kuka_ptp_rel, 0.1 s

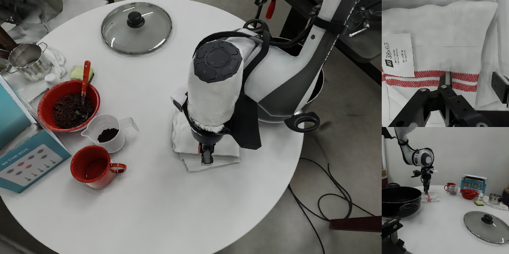R joints 24 66 -6 -79 8 144 48, 659 234 29, 0 1 -100, 55 84 1, 55. Camera 827 430 661, -24 -38 -89, -85 53 0

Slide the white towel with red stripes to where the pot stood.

PTP_REL {A1 0.00, A2 -0.01, A3 -0.01, A4 -0.03, A5 0.10, A6 0.05, A7 -0.15}
GRIP(58.6)
